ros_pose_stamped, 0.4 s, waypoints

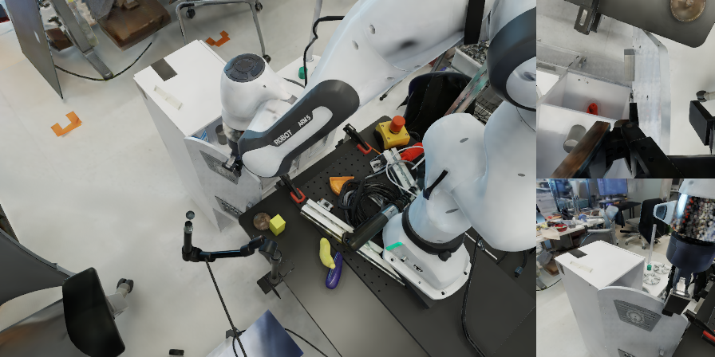R 381 251 501, 5 4 -100, -41 91 2, 52. Camera -15 457 1281, 37 -27 -89, -58 -82 0
pose: {position: {x: 0.3806, y: 0.2512, z: 0.5008}, orientation: {x: -0.207, y: 0.978, z: 0.014, w: 0.027}}
gripper: {position: 0.0515}

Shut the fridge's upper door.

pose: {position: {x: 0.3851, y: 0.2525, z: 0.4797}, orientation: {x: -0.194, y: 0.981, z: 0.004, w: 0.028}}
gripper: {position: 0.0514}
